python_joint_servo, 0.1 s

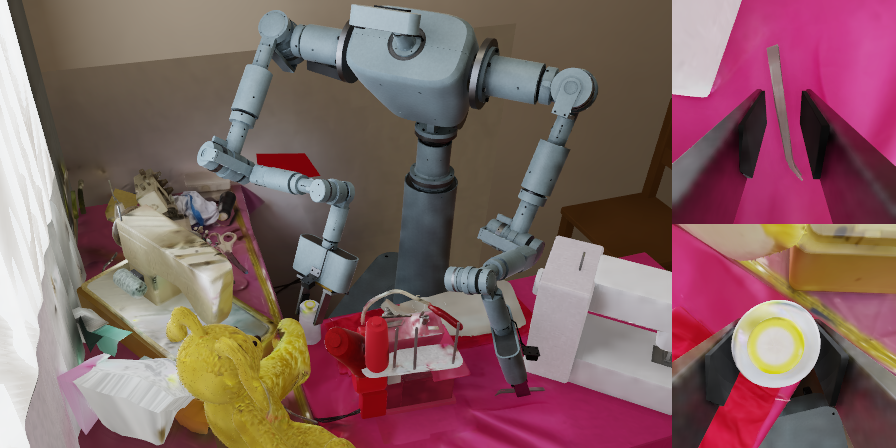R joints 1 92 24 -86 17 101 78, 471 -42 79, 40 -9 -91, -22 -98 0, 49. L joints 19 98 -79 -84 23 120 -118, 399 452 21, -14 33 -93, 91 41 1, 27. Camera 1469 558 1132, -73 -39 -56, -47 88 0
right.servo_j([0.011, 1.602, 0.412, -1.503, 0.292, 1.763, 1.368])
right.gripper.move(0.049)
left.servo_j([0.340, 1.706, -1.384, -1.459, 0.396, 2.098, -2.060])
left.gripper.move(0.027)

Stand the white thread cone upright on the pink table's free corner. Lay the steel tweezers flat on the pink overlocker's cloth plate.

right.gripper.move(0.032)
left.servo_j([0.344, 1.694, -1.372, -1.453, 0.379, 2.094, -2.072])
